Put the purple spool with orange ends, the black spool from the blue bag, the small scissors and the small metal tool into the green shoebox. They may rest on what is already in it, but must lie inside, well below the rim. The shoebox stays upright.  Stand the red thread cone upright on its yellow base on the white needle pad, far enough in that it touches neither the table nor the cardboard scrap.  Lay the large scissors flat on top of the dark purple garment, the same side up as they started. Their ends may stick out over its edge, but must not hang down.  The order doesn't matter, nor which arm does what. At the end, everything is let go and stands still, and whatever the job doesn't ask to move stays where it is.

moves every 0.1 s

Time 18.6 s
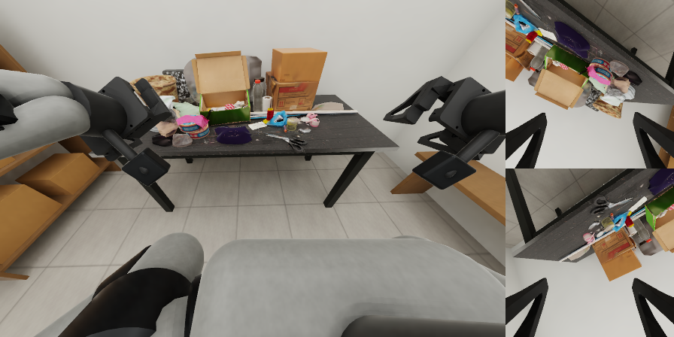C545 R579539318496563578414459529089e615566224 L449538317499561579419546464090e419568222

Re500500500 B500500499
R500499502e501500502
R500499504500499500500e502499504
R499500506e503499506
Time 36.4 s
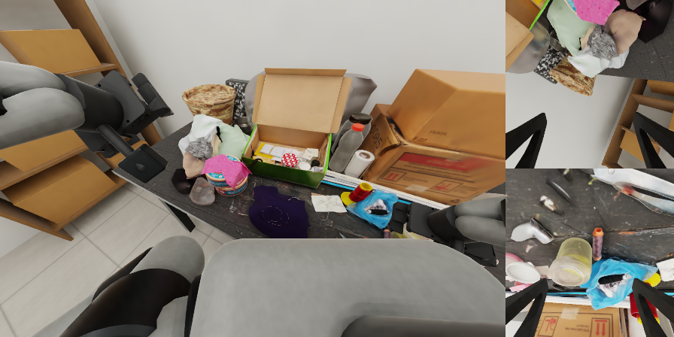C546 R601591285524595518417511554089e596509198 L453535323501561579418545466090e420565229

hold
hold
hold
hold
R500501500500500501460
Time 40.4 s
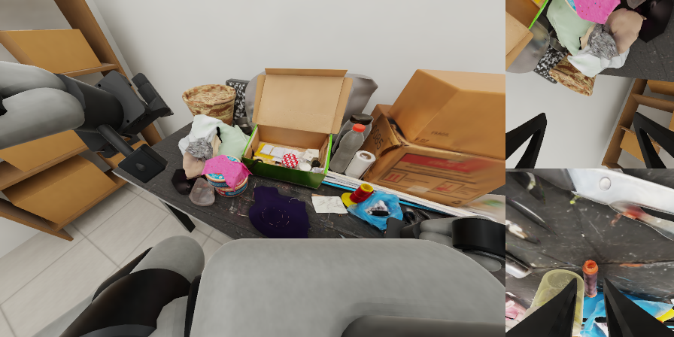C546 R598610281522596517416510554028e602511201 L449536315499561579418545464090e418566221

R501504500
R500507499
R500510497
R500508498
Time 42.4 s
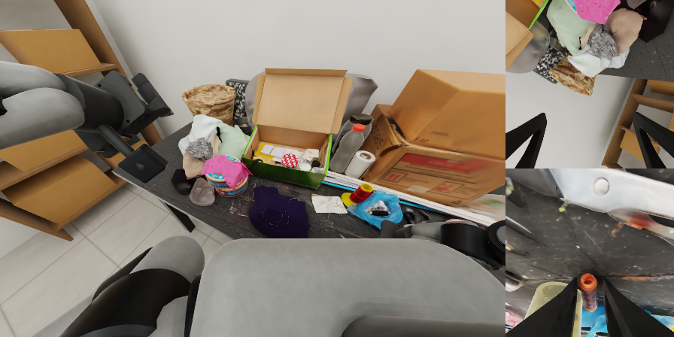C546 R598615281524595518418510556027e604507209 L449536315499561579418545464090e418566221

R500501496498500500473
R500500499499500500473
R500501498499500500485
R500501498499500500485
R500501498499500500485
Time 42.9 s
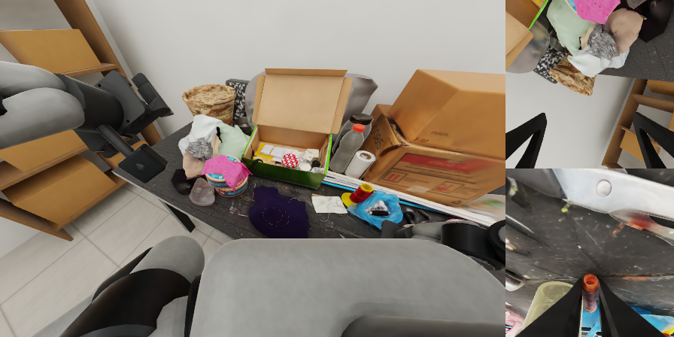C546 R598614281524596518417510555016e604507208 L449536315499561579418545464090e418566221

hold
hold
hold
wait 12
R495497496
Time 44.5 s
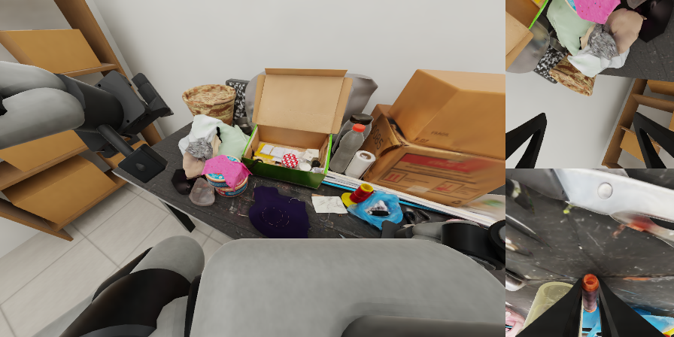C546 R598614280524596517417511555016e603507207 L449536315499561579418545464090e418566221

R489493492
R487483497
R490474504
R492461511
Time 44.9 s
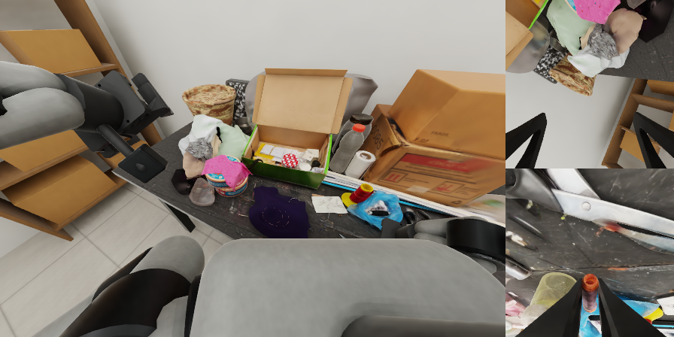C546 R592606279523596516417511555016e600507201 L449536315499561579418545464090e418566221

R492454512
R489454519e502511492
R485457527501500501490
R482469533
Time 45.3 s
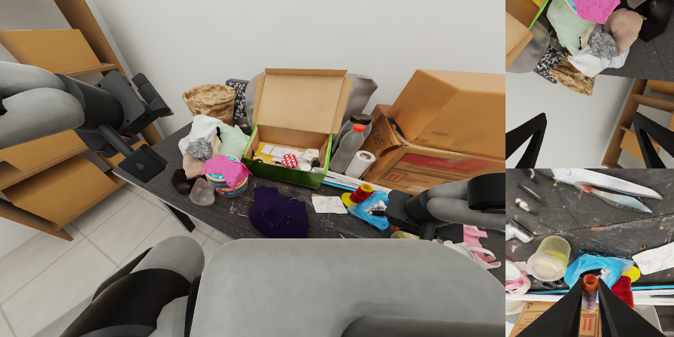C546 R589589286523596515418510557016e599509199 L449536315499561579418545464090e418566221

R480484531500497501490
R480491527498497502490
R484490530499499502490e519497539
R483493530e515497540
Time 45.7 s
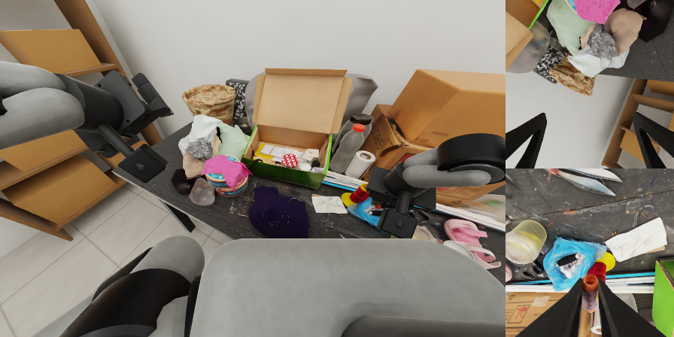C546 R580582298519597514417509554016e608505215 L449536315499561579418545464090e418566221

R482489532501498501490
R481490532500497501490
R483496530498499501490
R482495530499499501490
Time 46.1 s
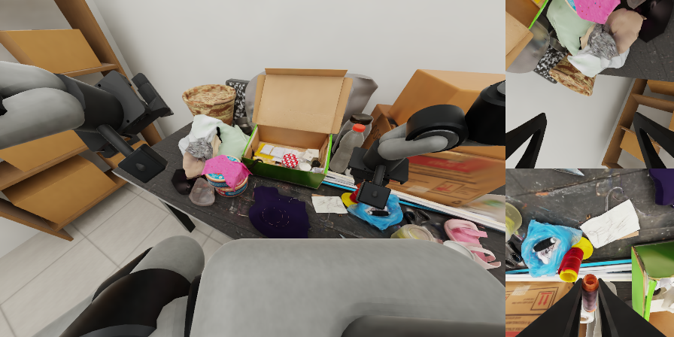C546 R572578311517598514415507552016e611503232 L449536315499561579418545464090e418566221

R481496530499499502490
R481497531498499502490e494493541
R481498531e491493539
R479495533501498501490
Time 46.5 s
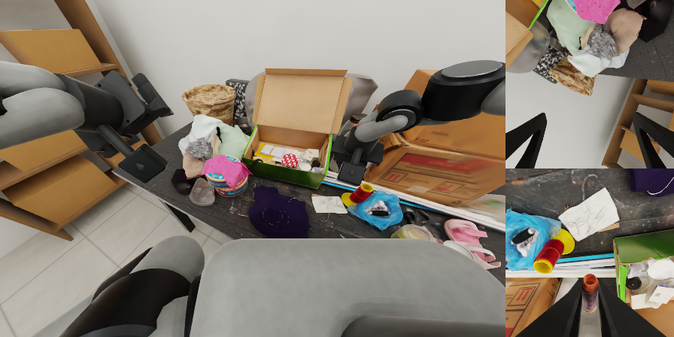C546 R565577322515598511414507551016e610501247 L449536315499561579418545464090e418566221

R477494535501498502490
R481499532500500502490
R480503530499499502490
R479503531498499502490
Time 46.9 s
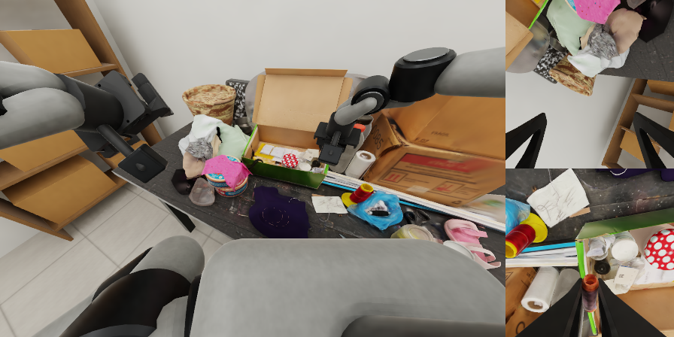C546 R557575335511599512413504549016e606501261 L449536315499561579418545464090e418566221

R480503531
R479504529499499502490
R478503530499498502490
R480503530498499502490
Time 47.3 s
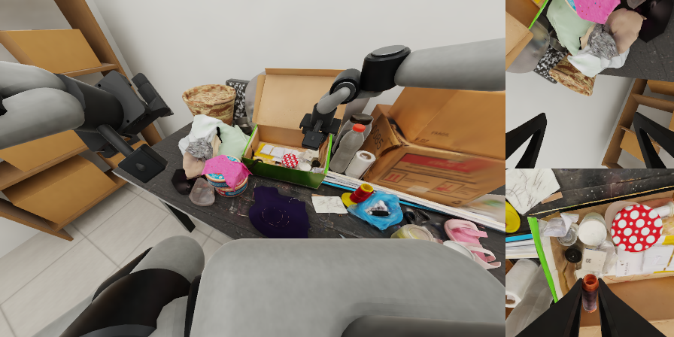C546 R550574348509599510413503549016e602505275 L449536315499561579418545464090e418566221

R479504529498498502490
R478504529498498502490
R478504529
R479513527499498501490
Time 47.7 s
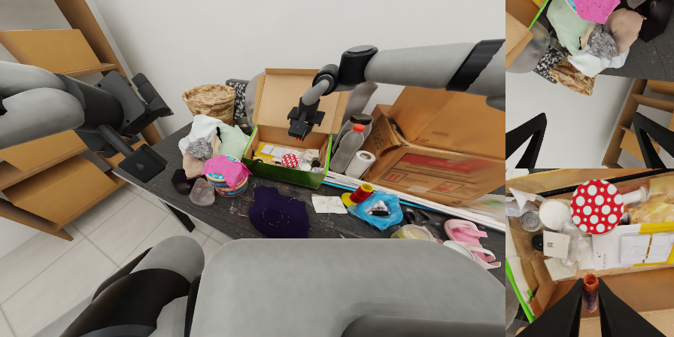C546 R542575360506599509412501547016e595510286 L449536315499561579418545464090e418566221

R481522525499498502490
R484525522e480515522
R490530513e485512515
R493530506
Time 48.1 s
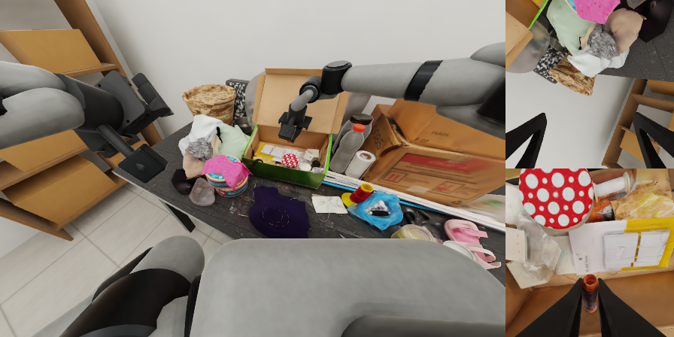C546 R537584367504600508411500546016e589515294 L449536315499561579418545464090e418566221

R496530503
R499526503
R500518504
R500514504
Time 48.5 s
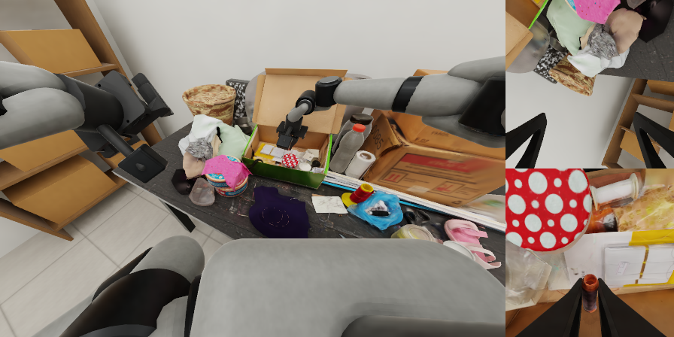C546 R536592367504600507411500545016e589519295 L449536315499561579418545464090e418566221

R499514503
R500514502
R500513502
R500511503
